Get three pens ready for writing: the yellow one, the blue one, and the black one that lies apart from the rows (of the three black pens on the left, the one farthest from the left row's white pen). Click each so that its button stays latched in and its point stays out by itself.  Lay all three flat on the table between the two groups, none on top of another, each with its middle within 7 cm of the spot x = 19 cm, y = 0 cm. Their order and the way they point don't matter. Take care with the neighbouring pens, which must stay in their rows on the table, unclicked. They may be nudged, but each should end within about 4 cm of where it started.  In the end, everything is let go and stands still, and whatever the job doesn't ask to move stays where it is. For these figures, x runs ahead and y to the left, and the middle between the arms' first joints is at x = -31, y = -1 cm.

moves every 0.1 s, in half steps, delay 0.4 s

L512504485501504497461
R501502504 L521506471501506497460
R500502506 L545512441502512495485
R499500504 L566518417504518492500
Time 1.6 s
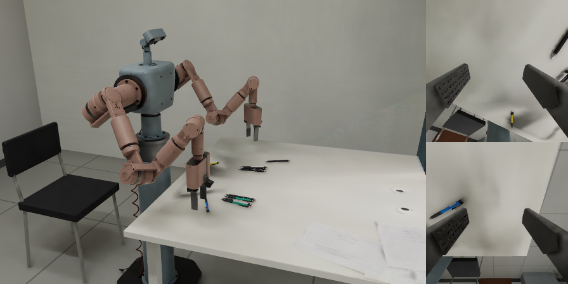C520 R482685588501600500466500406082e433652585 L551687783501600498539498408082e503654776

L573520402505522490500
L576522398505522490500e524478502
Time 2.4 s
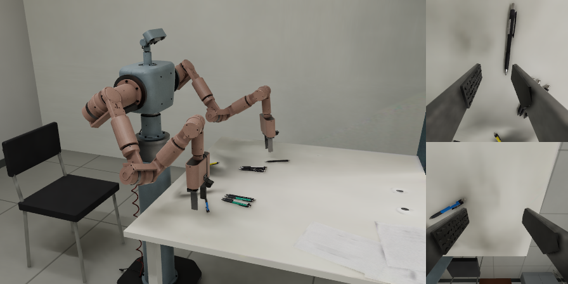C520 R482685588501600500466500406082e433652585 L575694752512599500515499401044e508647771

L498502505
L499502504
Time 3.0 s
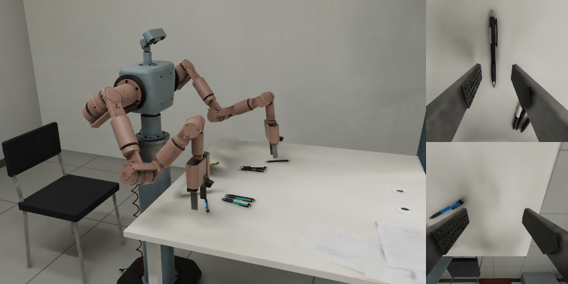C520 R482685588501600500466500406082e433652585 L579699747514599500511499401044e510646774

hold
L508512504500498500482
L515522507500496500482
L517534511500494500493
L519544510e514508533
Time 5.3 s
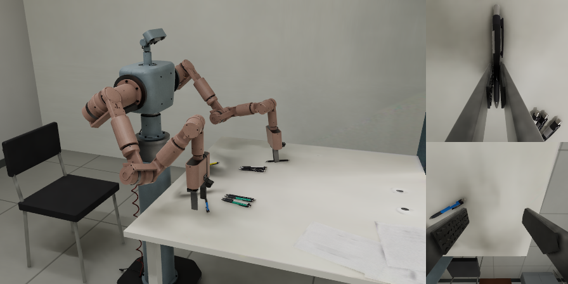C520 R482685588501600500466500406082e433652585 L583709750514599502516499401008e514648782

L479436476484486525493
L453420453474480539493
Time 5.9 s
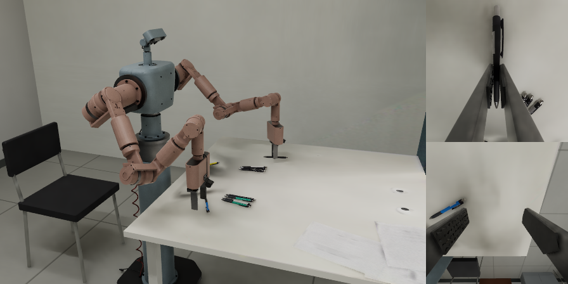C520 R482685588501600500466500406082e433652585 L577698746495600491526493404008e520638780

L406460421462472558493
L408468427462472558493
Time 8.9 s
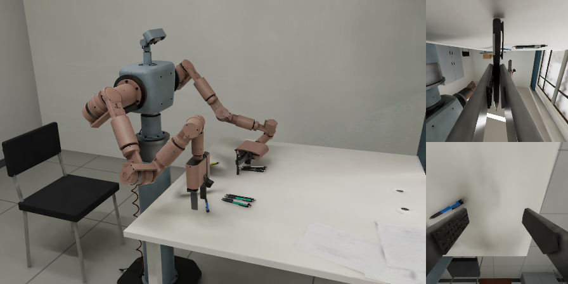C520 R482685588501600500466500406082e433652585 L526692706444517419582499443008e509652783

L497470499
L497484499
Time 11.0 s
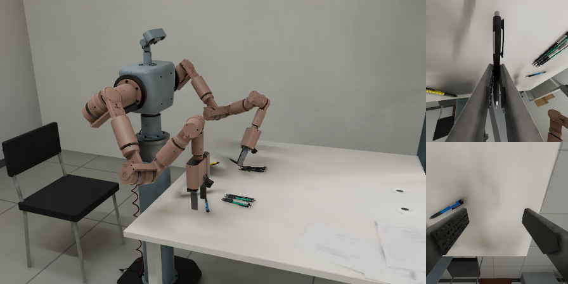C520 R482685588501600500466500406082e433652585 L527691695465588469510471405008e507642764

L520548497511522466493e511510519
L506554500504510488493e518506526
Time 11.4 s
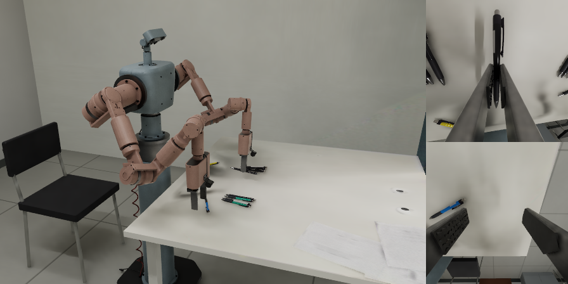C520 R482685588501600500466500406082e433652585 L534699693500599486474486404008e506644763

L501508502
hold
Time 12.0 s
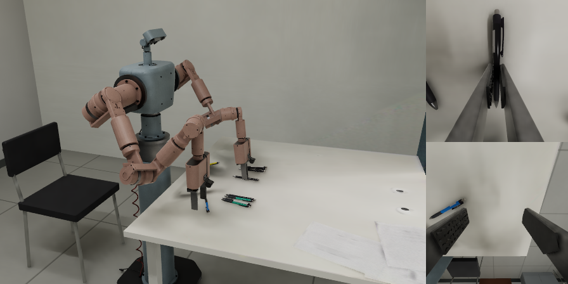C520 R482685588501600500466500406082e433652585 L535708692510599488466492406008e507646766

R508506523497518499460 L500496500500500500535
R514514552497536497484 L498484501500500500516
R521520575494554496500e518522557 L497470503
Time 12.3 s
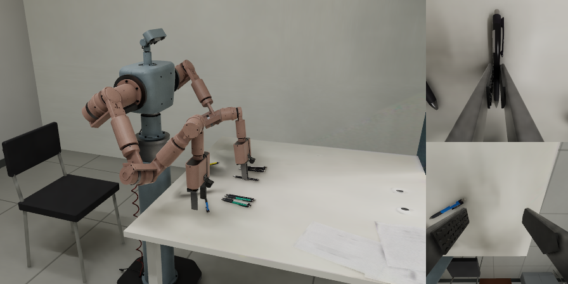C520 R482685588501600500466500406082e433652585 L535708692510599488466492406008e507646766

R524524591494560496500e521522569 L501444521e526482514
R525522593494562494500 L505424537e536478523
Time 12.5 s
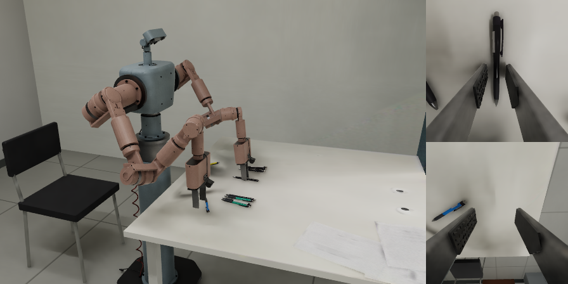C520 R483686589502600499461500408052e434653587 L535708692510599488466492406034e507646766

R526522597494564494500 L526440572
R528524601494564496500 L541464598
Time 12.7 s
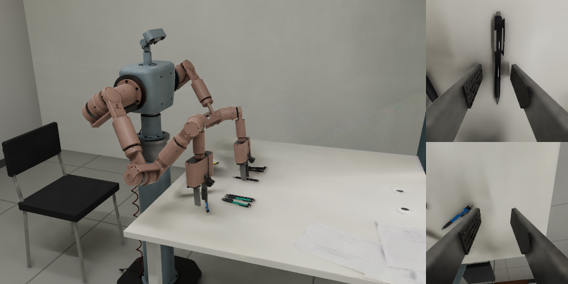C520 R484687595502600497445499417044e435655592 L535706693510599489466493406042e507645766

R524530596494560496500 L546474609
R522534592496556495500e505510590 L547476613
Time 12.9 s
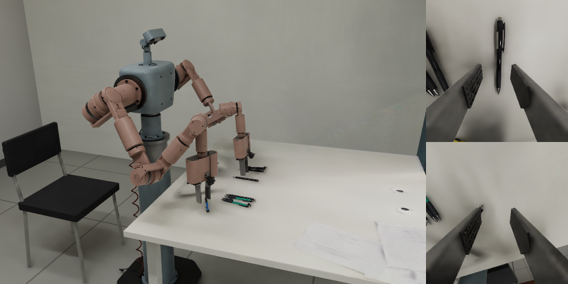C520 R487690606503600493422498438043e438658602 L535698696510599488466492406042e511644769

R511536555499532496500e494510543 L544480605
R505536519 L541482598
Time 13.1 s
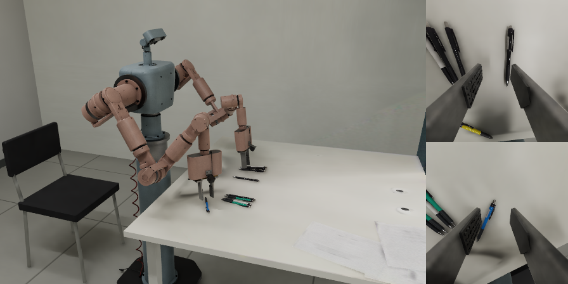C520 R489692614503599490411498454043e440660611 L538694703510599488465492407042e514643773

R499522503 L529486568
R498506501 L518490544
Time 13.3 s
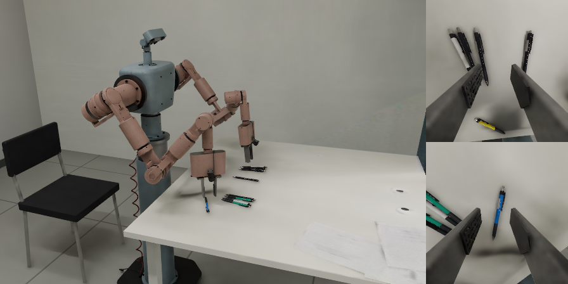C520 R492695623502599487403499477042e441661621 L543691715510599488465492407042e517645782

L507496521
L502500506
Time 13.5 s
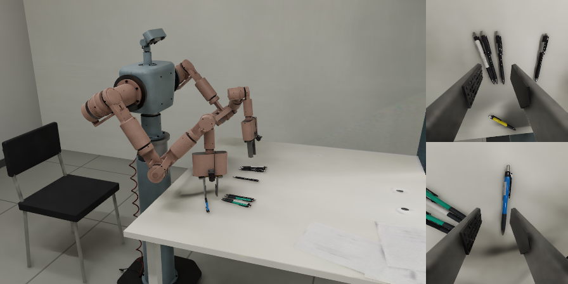C520 R493699629503599487401501484042e441662626 L547689725510599488465492407042e520645790

hold
hold
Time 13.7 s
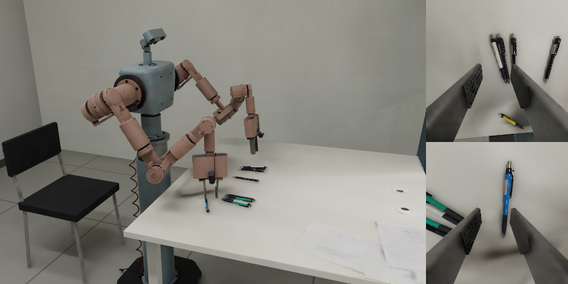C520 R493701629502599487401500484042e440663626 L551688733511599489466493406042e521645795

R490508497500502500483
R480516492500504500483
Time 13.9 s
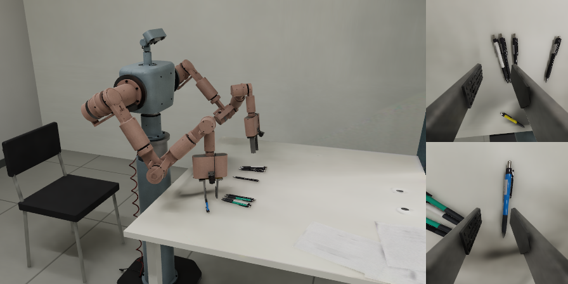C520 R493701629502599487401500484042e440663626 L550687733511599488466493406042e521645796

R478528493498504501493
R480536492
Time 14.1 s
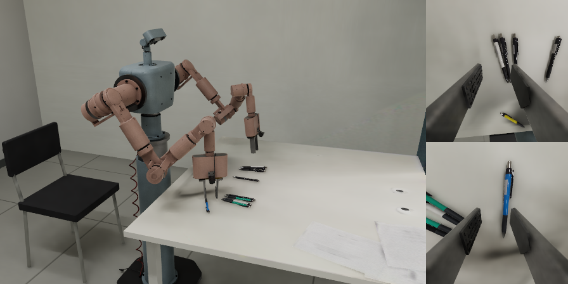C520 R493701629502599487401500484042e439663626 L550687733511599488466493406042e521645796

R488528496
R496518499e490504484
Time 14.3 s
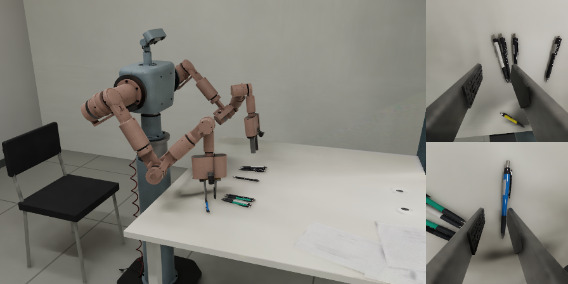C520 R492702628502599487401500485030e438664626 L550687733511599488466493406042e521645796

R498510501e498500482
R499506498
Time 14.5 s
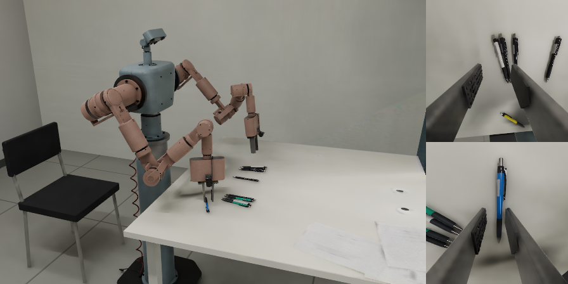C520 R490705627502599486401500487026e436666625 L550687733511599488466493406042e521645796

hold
R501500497
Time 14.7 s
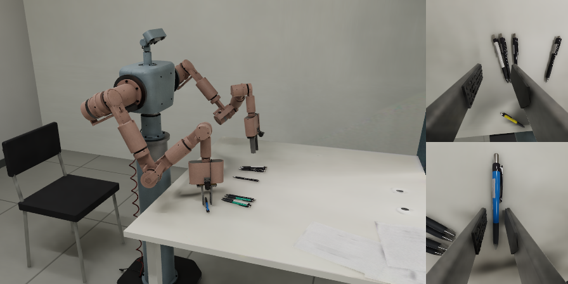C520 R489708627502599486401500487026e434667625 L550687733511599488466493406042e521645796

hold
hold
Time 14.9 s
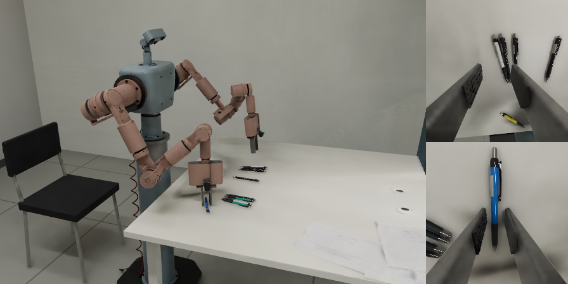C520 R488709627502599486401500487026e433668623 L550687733511599488466493406042e521645796

hold
hold
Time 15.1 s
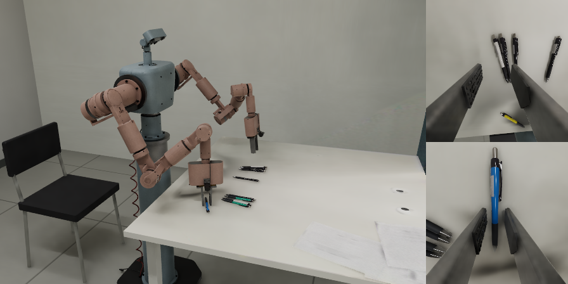C520 R488709627502599486401500487025e433668623 L550687733511599488466493406042e521645796

R502500499500502500474
R502500499502502499474
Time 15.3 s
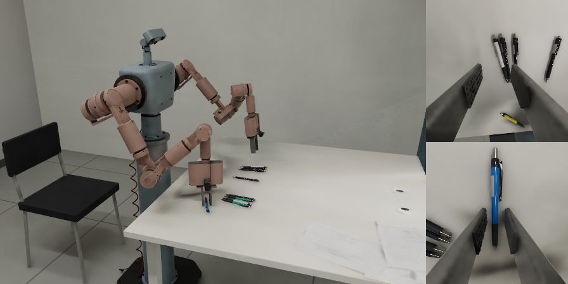C520 R488709627502599486401500487025e433668623 L550687733511599488466493406042e521645796

R500496500500502500492
R500494500500500500492
R500498500500500500492
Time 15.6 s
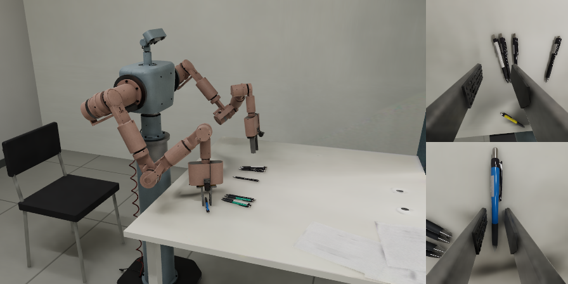C520 R489709627502599486401500487017e433668623 L550687733511599488466493406042e521645796

R506484498504500501492
R514470497511500500492
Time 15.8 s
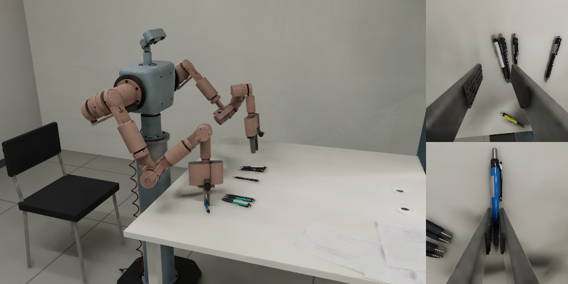C520 R489708627502599486401500488008e433668623 L550687733511599488466493406042e521645796

R540444498526502497492
R560426502541504496492
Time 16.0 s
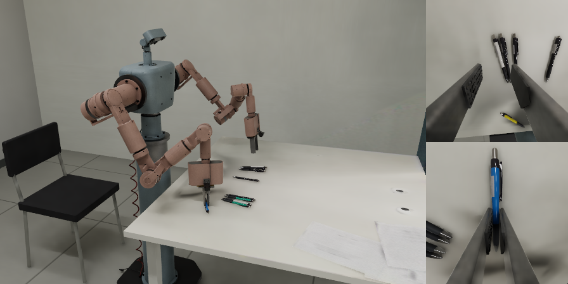C520 R488708627501599486401500488008e433667623 L550687733511599488466493406042e521645796

R580438516556504495492
R591458533568504493492e548454479
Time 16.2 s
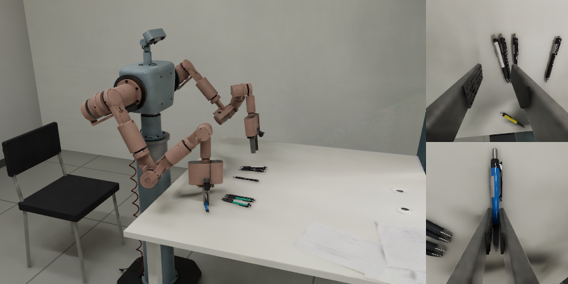C520 R489707627501599488401499488008e435666622 L550687733511599488466493406042e521645796

R575464549572506493492e535464485
R559462557573506497492
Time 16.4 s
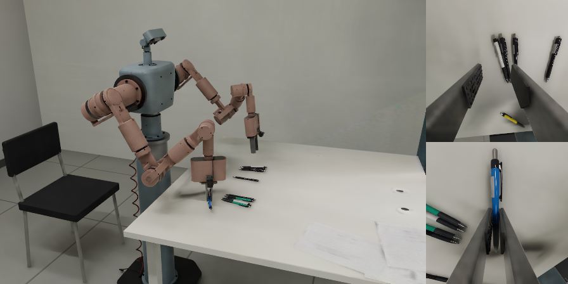C520 R495699627502600505401503489008e441662620 L550687733511599488466493406042e521645796

R537462574573508501492
R520462586572508504492
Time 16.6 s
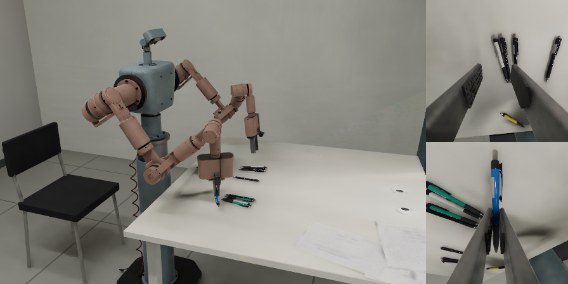C520 R502695629503597522401506490008e445658619 L550687733511599488466493406042e521645796

R507466597570506507492
R497468603571506508492
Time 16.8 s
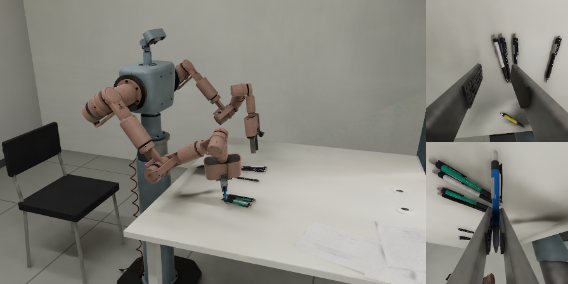C520 R510691636506585553401510496008e449654618 L550687733511599488466493406042e521645796

R491484599569506509492
R490500591565504509492
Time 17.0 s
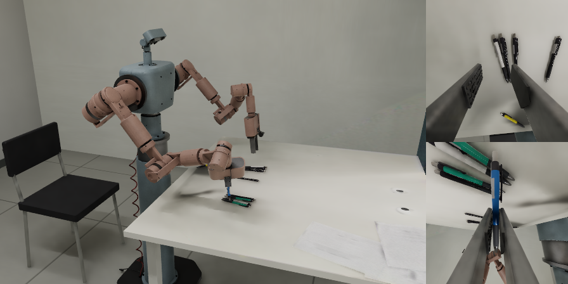C520 R513688643507573568400510500008e450653618 L550687733511599488466493406042e521645796

R493520551536502506492
R497534514510502503492
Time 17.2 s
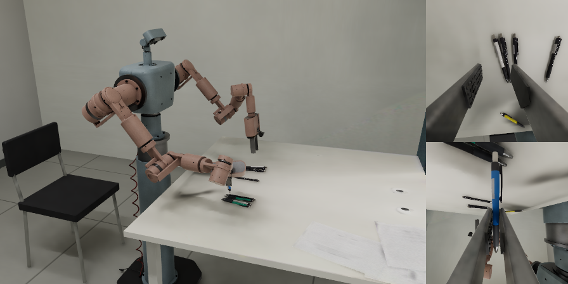C520 R513684653507553585400507504008e451653621 L550687733511599488466493406042e521645796

R501520502
R500506500
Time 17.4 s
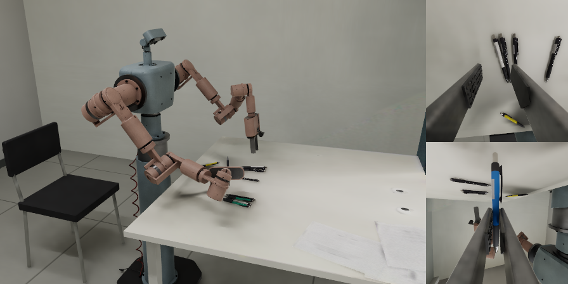C520 R512683663508530595400503507008e449656625 L550687733511599488466493406042e521645796

hold
hold
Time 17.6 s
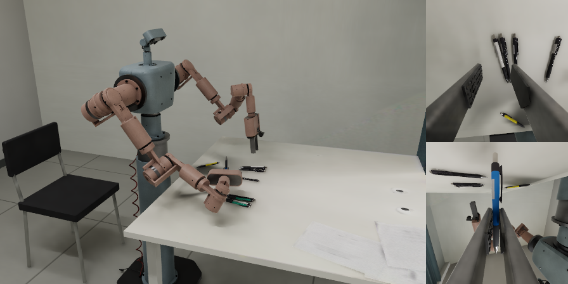C520 R511686669508520598400500508008e448657626 L550687733511599488466493406042e521645796

R500506500
R501514497
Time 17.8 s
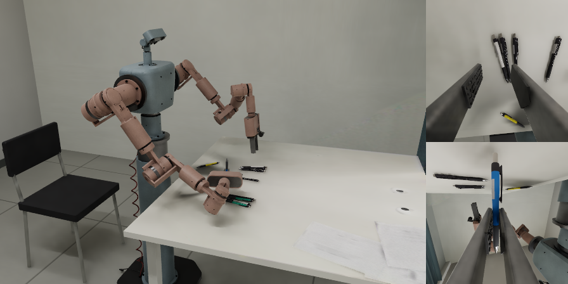C520 R512687669508520598400500508008e448657625 L550687733511599488466493406042e521645796

R501516497
R499514498
R499512498
